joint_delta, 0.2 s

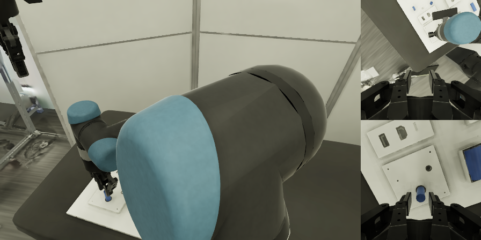R joints -132 -61 96 -125 -90 78, 321 306 71, 0 0 -100, -50 -87 0, 29. L joints -171 -106 86 -70 -90 50, 326 440 465, -1 1 -100, -65 -76 0, 30. Camera -123 -12 700, 79 14 -60, 18 -98 0

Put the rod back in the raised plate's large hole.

R500507507487500500501 L500500500500500500501
